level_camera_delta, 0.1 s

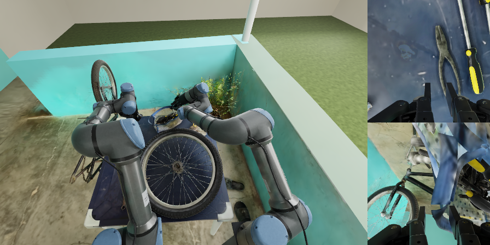R -99 834 915, -69 69 22, -10 21 -97, 31. L -370 885 807, -9 100 1, -97 -9 22, 21. Camera 969, -1 74 67, 100 2 0

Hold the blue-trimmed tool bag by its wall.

R504512497500500500501 L534440506502511503501
